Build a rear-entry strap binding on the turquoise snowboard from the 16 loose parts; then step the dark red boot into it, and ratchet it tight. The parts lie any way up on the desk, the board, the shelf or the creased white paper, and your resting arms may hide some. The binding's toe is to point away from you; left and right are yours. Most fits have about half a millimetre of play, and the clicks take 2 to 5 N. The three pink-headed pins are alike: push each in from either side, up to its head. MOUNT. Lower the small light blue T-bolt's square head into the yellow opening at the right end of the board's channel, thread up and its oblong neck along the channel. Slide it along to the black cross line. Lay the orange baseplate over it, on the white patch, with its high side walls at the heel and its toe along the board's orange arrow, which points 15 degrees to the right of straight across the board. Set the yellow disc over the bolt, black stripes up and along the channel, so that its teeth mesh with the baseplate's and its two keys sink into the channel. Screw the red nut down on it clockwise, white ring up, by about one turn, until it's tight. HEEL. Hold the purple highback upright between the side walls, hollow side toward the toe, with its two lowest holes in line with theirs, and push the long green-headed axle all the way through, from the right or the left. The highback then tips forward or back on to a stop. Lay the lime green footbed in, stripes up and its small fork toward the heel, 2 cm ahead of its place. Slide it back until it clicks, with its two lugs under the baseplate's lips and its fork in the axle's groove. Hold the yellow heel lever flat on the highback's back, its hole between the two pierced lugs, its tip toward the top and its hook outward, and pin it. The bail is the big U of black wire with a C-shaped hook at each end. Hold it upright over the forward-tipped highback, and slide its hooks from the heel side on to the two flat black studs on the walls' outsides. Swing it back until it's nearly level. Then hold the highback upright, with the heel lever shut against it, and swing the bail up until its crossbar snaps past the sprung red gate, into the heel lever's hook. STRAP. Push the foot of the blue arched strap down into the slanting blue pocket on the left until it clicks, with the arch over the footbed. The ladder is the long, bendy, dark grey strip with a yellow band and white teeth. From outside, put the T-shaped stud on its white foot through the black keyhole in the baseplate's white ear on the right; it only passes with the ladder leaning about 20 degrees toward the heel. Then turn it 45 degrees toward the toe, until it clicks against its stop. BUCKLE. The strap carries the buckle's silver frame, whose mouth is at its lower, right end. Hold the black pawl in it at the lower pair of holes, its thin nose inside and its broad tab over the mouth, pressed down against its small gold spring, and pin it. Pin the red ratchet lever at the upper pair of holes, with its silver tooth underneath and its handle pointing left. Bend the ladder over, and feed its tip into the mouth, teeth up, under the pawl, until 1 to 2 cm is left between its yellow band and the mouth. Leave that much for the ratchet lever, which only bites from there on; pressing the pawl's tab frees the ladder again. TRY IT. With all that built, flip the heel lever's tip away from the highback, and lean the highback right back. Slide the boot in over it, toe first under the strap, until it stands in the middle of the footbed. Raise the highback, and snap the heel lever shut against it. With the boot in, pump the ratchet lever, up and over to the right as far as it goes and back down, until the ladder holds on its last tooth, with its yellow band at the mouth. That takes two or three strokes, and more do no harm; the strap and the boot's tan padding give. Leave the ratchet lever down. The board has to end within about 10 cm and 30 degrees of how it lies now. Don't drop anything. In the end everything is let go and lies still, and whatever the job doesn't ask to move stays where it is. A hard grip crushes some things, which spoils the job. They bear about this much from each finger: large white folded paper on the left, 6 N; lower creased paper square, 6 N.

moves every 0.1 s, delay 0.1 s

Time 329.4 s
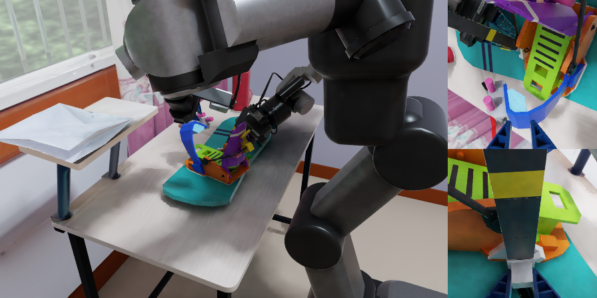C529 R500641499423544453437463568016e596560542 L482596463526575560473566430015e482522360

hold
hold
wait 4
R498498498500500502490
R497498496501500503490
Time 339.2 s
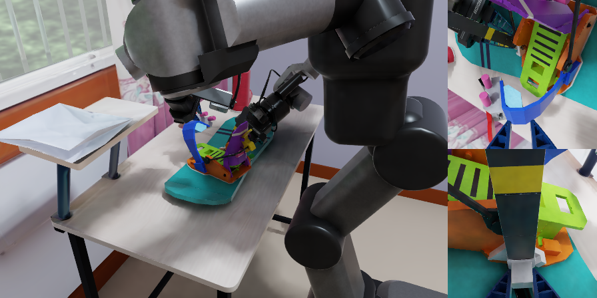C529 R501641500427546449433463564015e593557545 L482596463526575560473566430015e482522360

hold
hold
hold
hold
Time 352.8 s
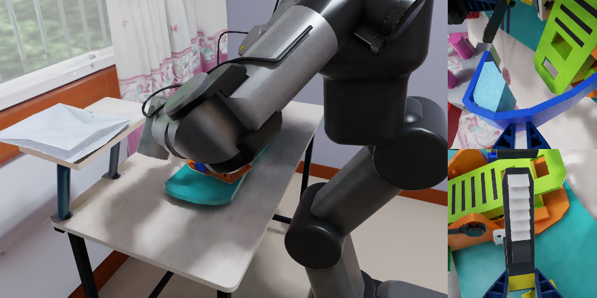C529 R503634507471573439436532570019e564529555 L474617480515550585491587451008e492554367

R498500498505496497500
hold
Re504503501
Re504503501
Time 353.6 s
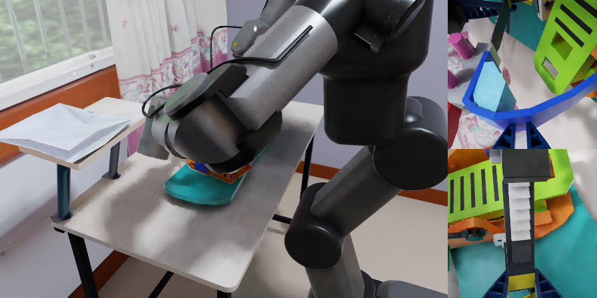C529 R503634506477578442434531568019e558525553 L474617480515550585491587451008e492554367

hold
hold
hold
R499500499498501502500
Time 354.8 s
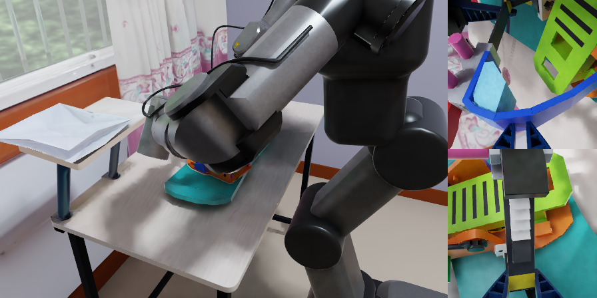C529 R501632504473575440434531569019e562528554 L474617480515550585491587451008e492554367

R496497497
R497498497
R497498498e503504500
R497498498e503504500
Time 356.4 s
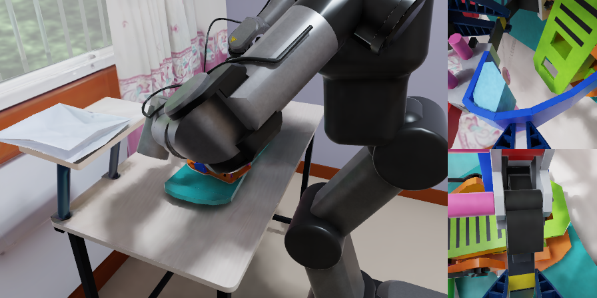C529 R495628501473575440434531569019e560528553 L473617480515550585491587451008e492554367

R495496497
R496497497
R496497497
R496497497
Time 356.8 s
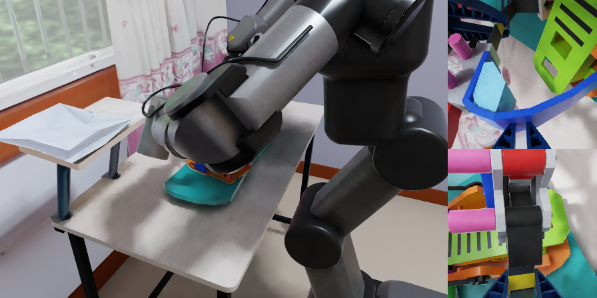C529 R494627500473575440434531569019e559528553 L473617480515550585491587451008e492554367

R496497497
R496497497
R496497497
R496497497
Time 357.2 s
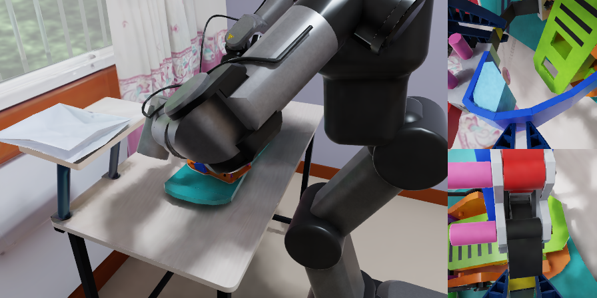C529 R492626500473575440434531569019e558527553 L473617480515550585491587451008e492554367

R496497497
R496497497
R496497497
R496497497e500502500
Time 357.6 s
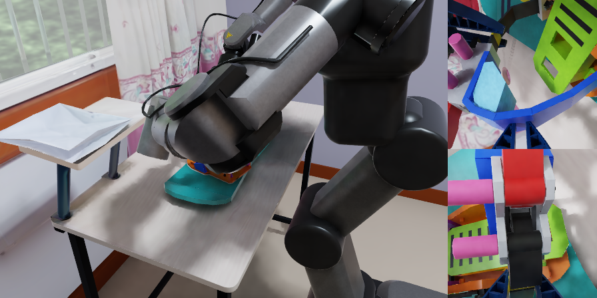C529 R491624499473575440434531569019e557526552 L473617480515550585491587451008e492554367

R496497497e500503500
R497497498
hold
hold
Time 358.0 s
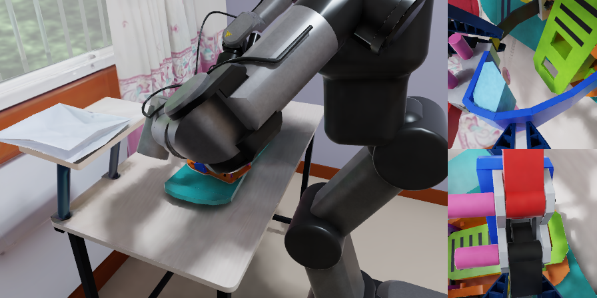C529 R490624498473575440434531569019e557527552 L473617480515550585491587451008e492554367

hold
R501501501501499499500
R503502502502499498500
R503502501
R502501500
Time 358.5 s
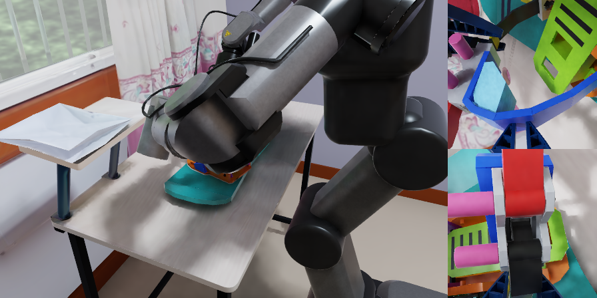C529 R490624498474576441434531569019e557526552 L473617480515550585491587451008e492554367

hold
hold
hold
R501501500500499499514
R501501500500499499509
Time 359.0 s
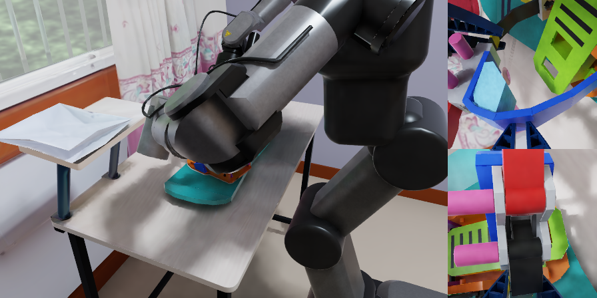C529 R491624499475577441434531569019e557526552 L473617480515550585491587451008e492554367

hold
hold
hold
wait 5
R501496503 L499497497
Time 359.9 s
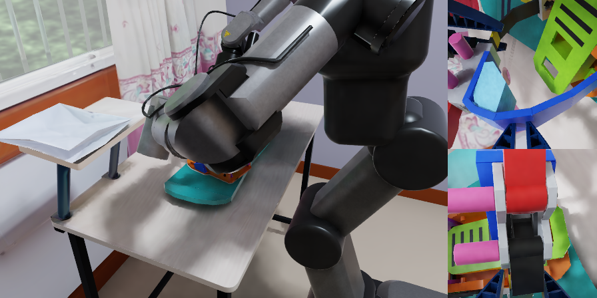C529 R491624499476577441434531568028e556526552 L473617480515550585491587451008e492554367

R502492506 L499495493
R505485515501502500500 L503490487499505507538
R507481523501503499500 L507487483498510514539
R512482539503508497540 L516487483496519524524
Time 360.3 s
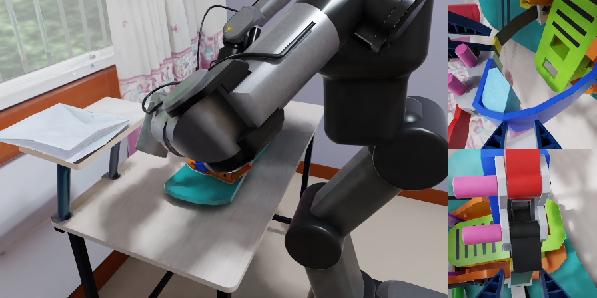C529 R493620503475577442435531569028e559522554 L475614477516551584482585451031e492550364

R515483549504512495540 L524488485494527531506
R517484558506515494540 L528485490495532533500
R518485562507517493533e533482511 L528484493496535533500e490480499
R519486564507517494520e534486509 L529484495497536532500e491485504
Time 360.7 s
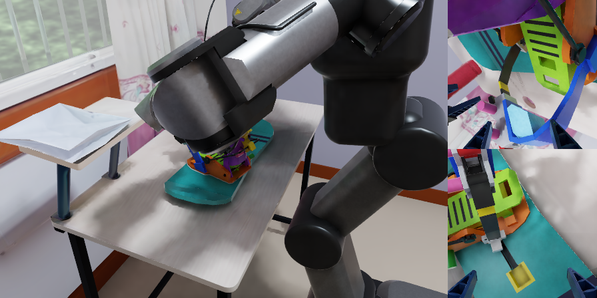C529 R499613523472583452452531582081e569513558 L486609471523565572430563466046e488540360

R518486563505518495507 L528482497498537530500
R520486564505519495500 L529482498498539528500
R519486565506519496500 L528482498499540526500
R519486565506519496500 L525488499500540523500
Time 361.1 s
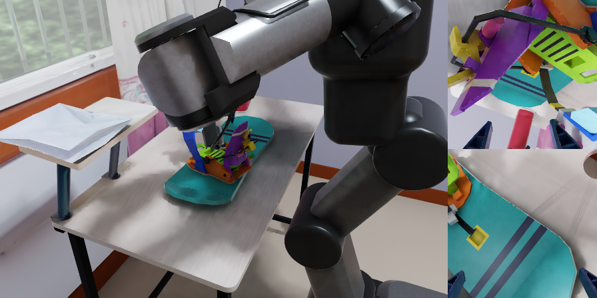C529 R507608549468589466477527593094e581507561 L499602469529579555404525515046e483534365

R519486565506519496500 L521494499500540520500e489500525
R519485566506519497500 L512501500500529514500e493505521
R519485565506520498500e517499500 L503503503501518509500
R518486562505519499500e514501500 L499504501500509505500
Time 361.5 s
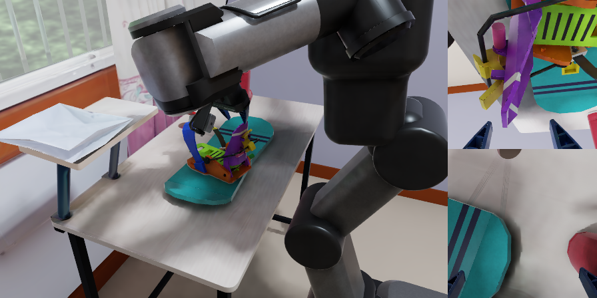C529 R514602572467592481502521598094e587503561 L507601468532586541418503558046e479533373

R518489558504518500500 L499501501
R515492543504514500500 L498501501
R510494528503509500500 L498501501
R505498513501504499500 L498500500
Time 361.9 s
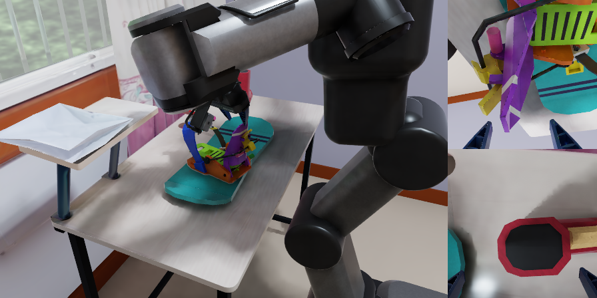C529 R521597596464593496527514595094e591503560 L507602468532587538423500564046e479533375

R503500505 L497500500
L498500500
hold
hold
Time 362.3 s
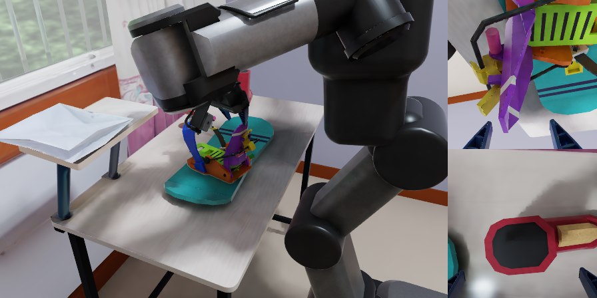C529 R522597598465594498529513595094e591503560 L507602468532587538423500564046e479534375

hold
L500504502
L502508503
L506513505
L507516506
L509513502
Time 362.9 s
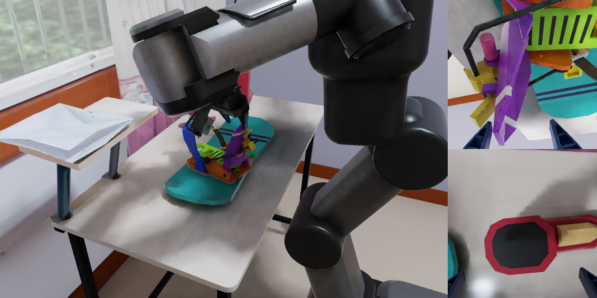C529 R523597598465594498529514595094e591503560 L507605470531587538423499564046e479535376

L511510497
L513507494
L514506491
L514506490
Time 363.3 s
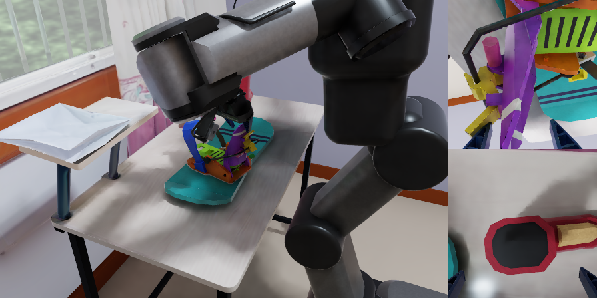C529 R523597598465594498529514595094e591503560 L511609469530587539423499564046e480538376

L508503494
L504502497
L502501499
hold
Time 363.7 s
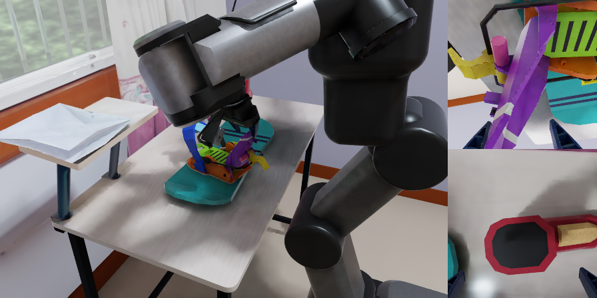C529 R523597598465594498529514595094e591503560 L513610467531587538423500564046e481539374

hold
L505500497
L509500494
L515502489
L518505486501500499500
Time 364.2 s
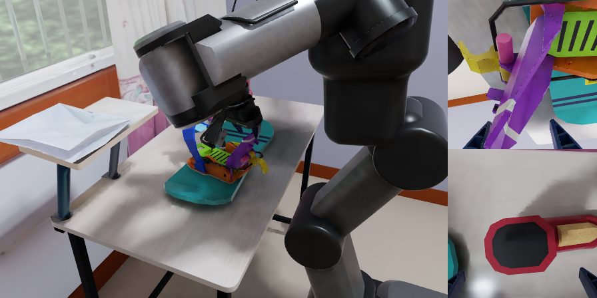C529 R523597598465594498529514595094e591503560 L516610465531587538423499564046e481539372

L520510484
L520514484
L519516485
L518517486
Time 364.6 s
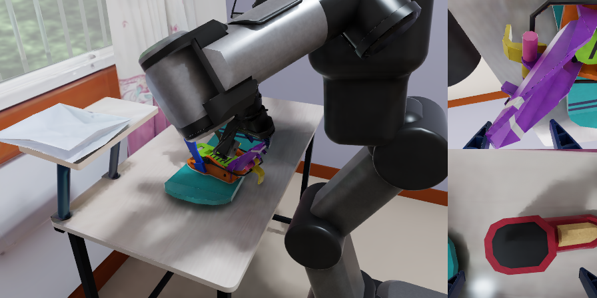C529 R523597598465594498529514595094e591503560 L523615459531587539423499564046e484541367

L514514490
L511511493
L506505497
L504501499
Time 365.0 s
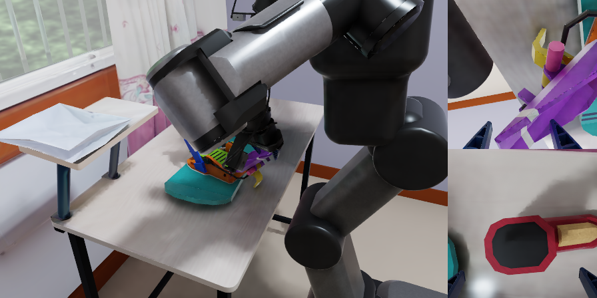C529 R523597598465594498529514595094e591503560 L527620455531587539423499564046e487544364

L502499501
L502499501
L502499501
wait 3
R502504499501501505500 L499496498
R504509497503501509500 L497491496
R512518495504502515500 L486482491500499501500
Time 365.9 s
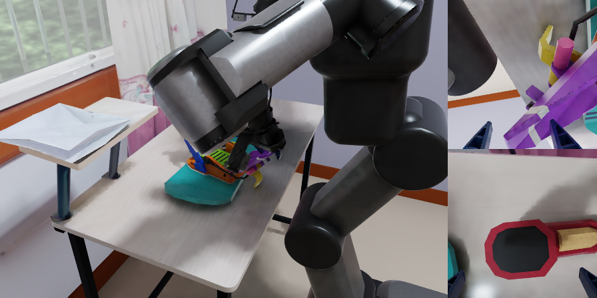C529 R522597598461592499529514595094e592503560 L528620455532586539423500564046e487544364

R511521491504502519500 L479475486500498501500
R518519495503504511500 L484484491
R515515497502503507500 L472483488501497501500
R509511498502502509500 L457474480501496499500
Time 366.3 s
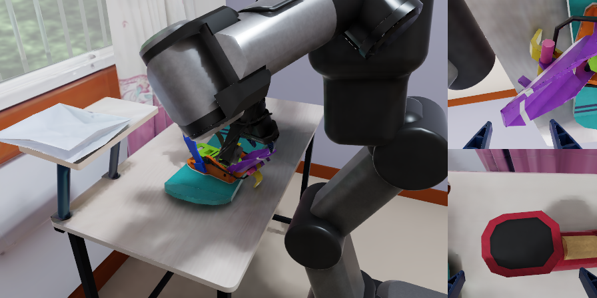C529 R525604596441580506528513595094e603502559 L522611450532586540422500562046e487534358

R508509498501502505500 L439471474501493501500
R506505499 L436470474502491501500
L435470472501491500500
L437470472501492500500
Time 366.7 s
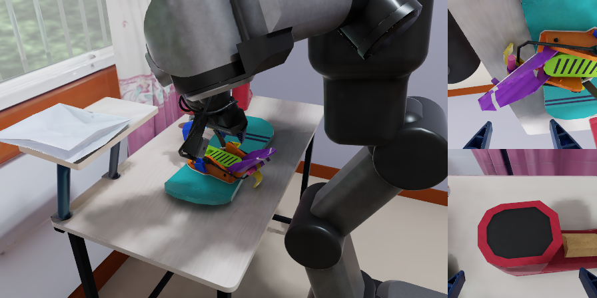C529 R527607595436576508529514595094e605504559 L500599440530584545417500556046e491519348

L438470473501492500500e521531482
L440470473502491499500
L454467482504490498500e514546496
L465463487504488498500e509515495
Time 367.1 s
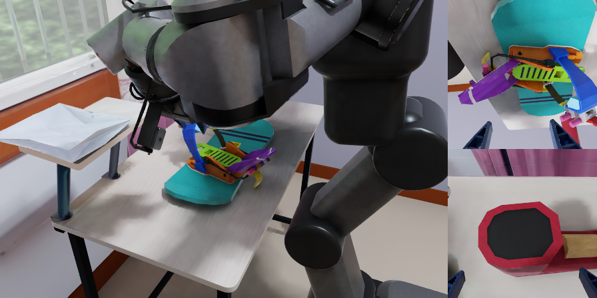C529 R527606595436576508529514595094e605504559 L479588432527584548413500549046e496524343

L501467507503491499500
L529471522502494499500
L532479519501497500500
L522486513
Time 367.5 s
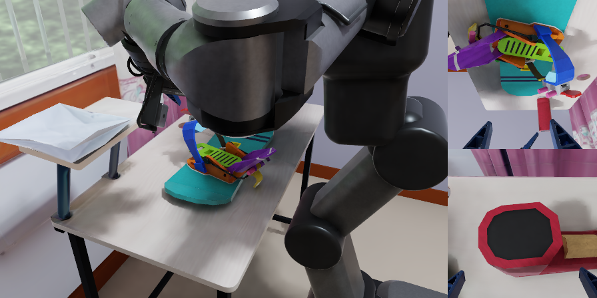C529 R527606595436576509529514595094e605503559 L481574436523581555407501537046e499525341

L510494506
L502498501
hold
hold
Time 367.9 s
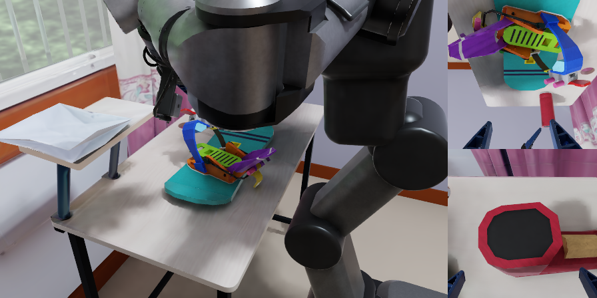C529 R527606595436576509529514595094e605504559 L486572438523581555407501537046e499523340

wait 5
R495508501
R489515501500498500500
R481523500500496500500
R477529501500495501500
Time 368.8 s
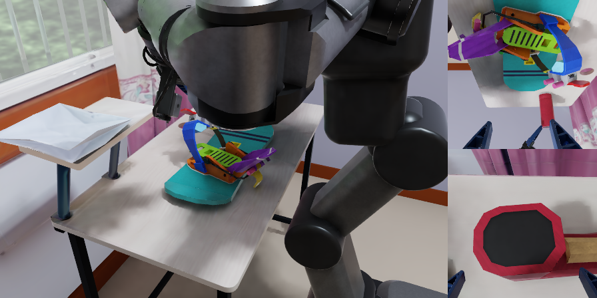C529 R524611596436577508527513595094e602508559 L485572438522581555407501537046e499523340

R478527500500496501500
R482522500
R487514500
R491509499
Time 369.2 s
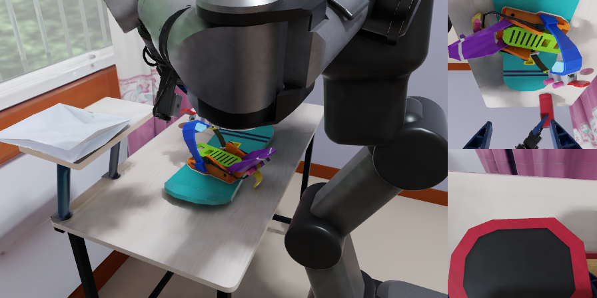C529 R517620597435576505523513597094e595518561 L485572438522581555407501537046e499523340

R496504500500500500460
R498502499500500500460
R499501500500500500460
R499500500500500500460
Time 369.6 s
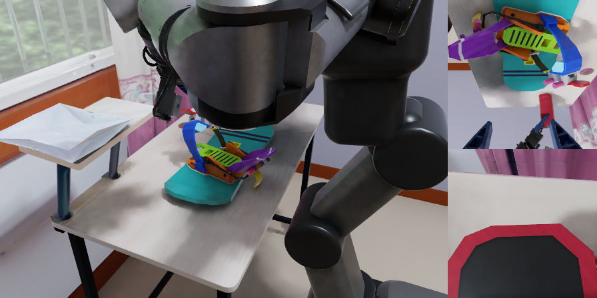C529 R515622596435576505523513597080e594520561 L485572438522581555407501537046e499523340

R499501500500500500460
R500501500
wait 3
R500496500
R500491500
R496482489498497501490
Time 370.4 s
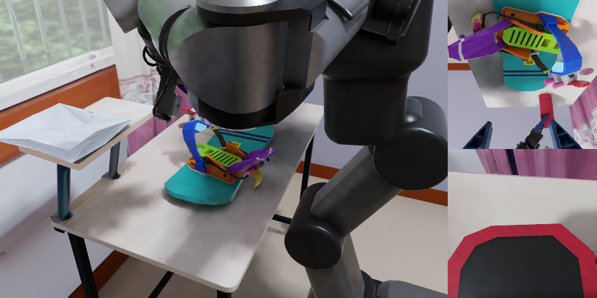C529 R515622596435576505523513596080e594520561 L485572438522581555407501537046e499523340

R490475480496496502490
R484473458492492503490
R480472442489488504490
R481471431487485504490
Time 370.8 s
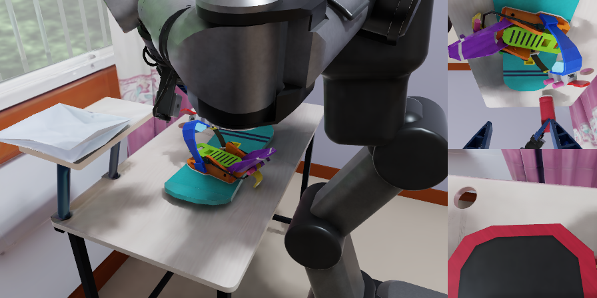C529 R511613584434574493514522597080e595513561 L485572438522581555407501537046e499523340

R485470429488484503490
R491470427489483501490
R494470426489483501490
R500470426490482500490
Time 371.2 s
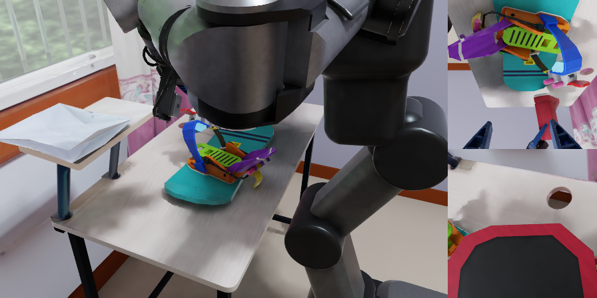C529 R506603557436570468494537593080e595509561 L485572438522581555407501537046e499523340

R506472426491480499490
R511473426493479498490e499498500
R515475426494478497490e497501500
R519477424495477497490
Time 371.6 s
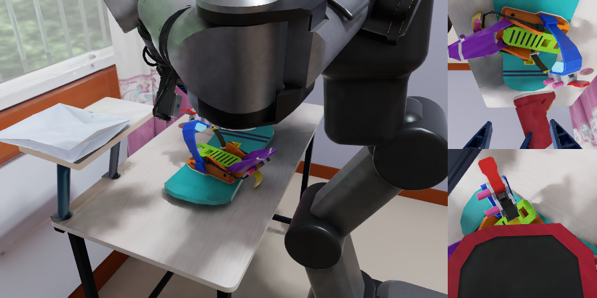C529 R508593526450566443471549582080e595506561 L485572438522581555407501537046e499523340

R522480424497475496490
R517481423500475498490
R511483424502476500490
R496483429502481503490
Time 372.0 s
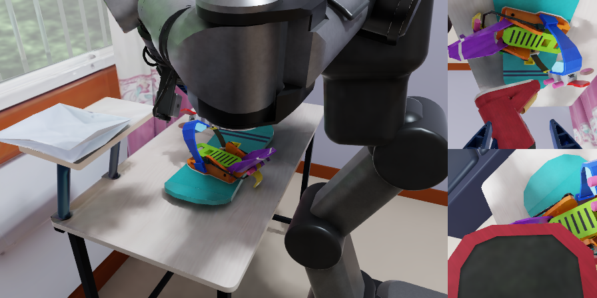C529 R516586495477566428449554566080e587507561 L485572438522581555407501537046e499523340

R484484434502486505490e450512491
R480494454502493505490e461514491
R481501470500497505490
R488513490
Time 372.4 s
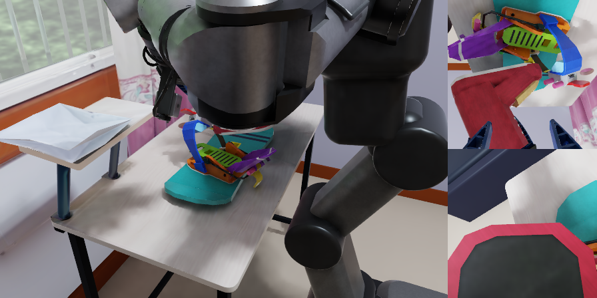C529 R510582469488567427434549557080e568512558 L485572438522581555407501537046e499523340

R493520500
R497519504
R498513502
R499506500
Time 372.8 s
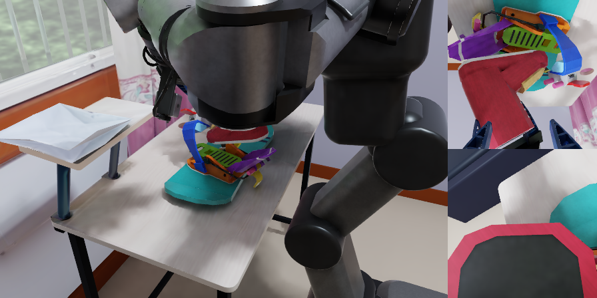C529 R507588468487567427433548556080e564516557 L485572438522581555407501537046e499523340

hold
hold
hold
R499505501
R498510502
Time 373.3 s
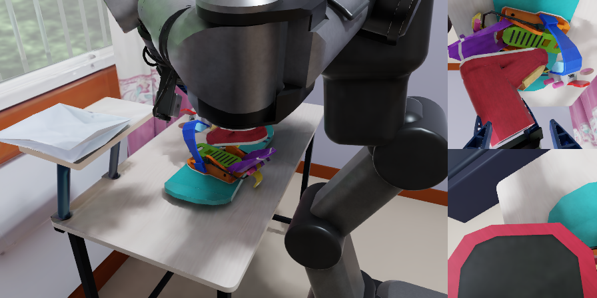C529 R507590468487567427433548556080e564517557 L485572438522581555407500537046e499523340

R496517503502500502490
R496521503503500504490
R497519503505500506490
R498517503507500508490
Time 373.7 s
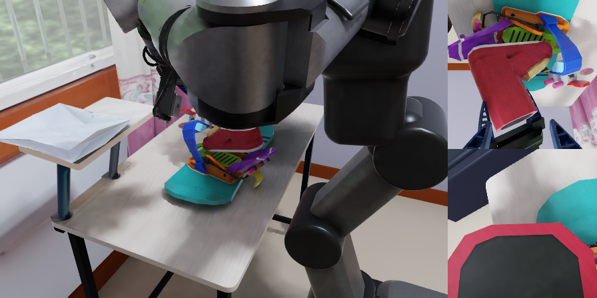C529 R505597470484569430431543558080e563519556 L485572438522581555407500537046e499523340

R497515502508499510490
R496516504509499511490
R496513503507499508490
R497510502505499506490e499505499
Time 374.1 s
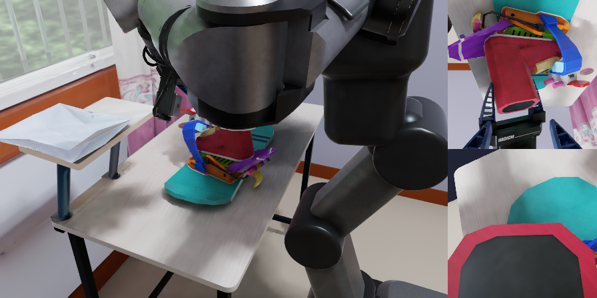C529 R503604472473574439426525563080e561518556 L485572438522581555407500537046e499523340

R498505500502499503490e502507500
R501501498
hold
hold
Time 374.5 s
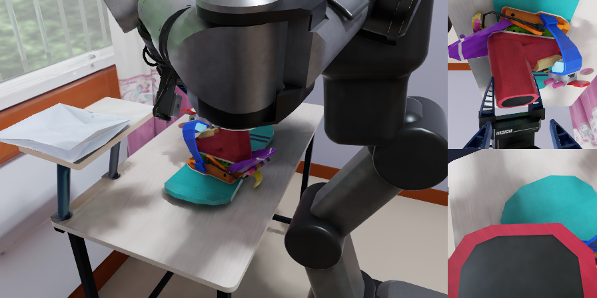C529 R503606472472575441425521562080e561519555 L485572438522581555407500537046e499523340

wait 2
R499500501501500501490
R498502502501500502490
R499502501
R498502502501500502490
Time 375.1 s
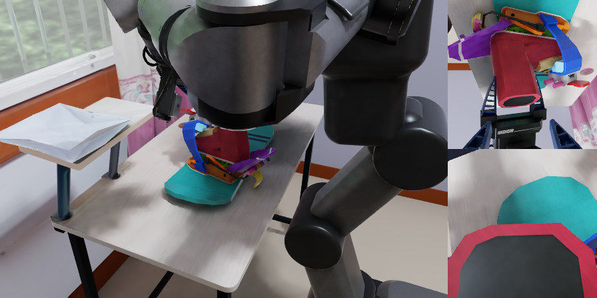C529 R502606473471575441425519563080e561519555 L485572438522581555407500537046e499523340

R497503503
R498504502502500502490
R497504502
R499502501
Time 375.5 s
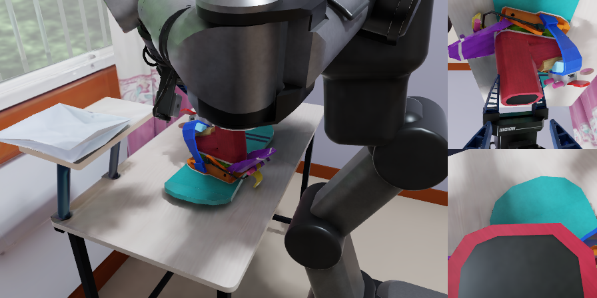C529 R500608474468576443424516563080e561520555 L485572438522581555407500537046e499523340

R498502502501500501490
R497503503
R497503502501501502490
R497503502
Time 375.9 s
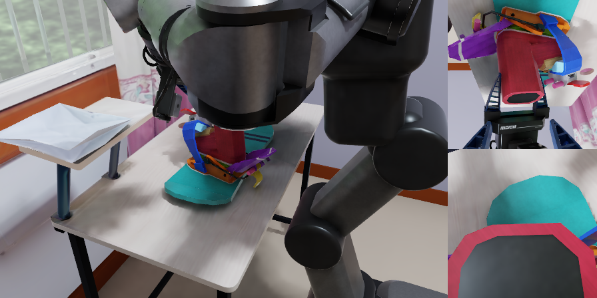C529 R500608474468576444424514563080e561520555 L485572438522581555407500537046e499523340

R499502500
R498502501
R499502501
hold
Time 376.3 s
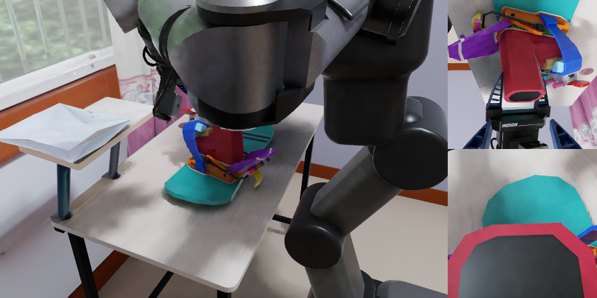C529 R499609475466576444424513564080e561521555 L485572438522581555407500537046e499523340

hold
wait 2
R500501501501500500520
R501501501501500500520
R501501500500500500515
